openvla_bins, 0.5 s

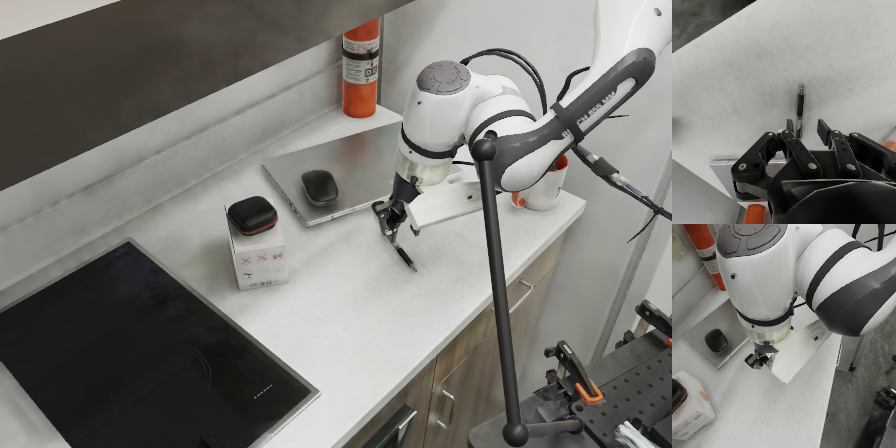R 117 14 1141, -8 61 78, -91 27 -30, 40. Camera 812, 0 -76 -65

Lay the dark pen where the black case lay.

128 138 145 128 127 127 124
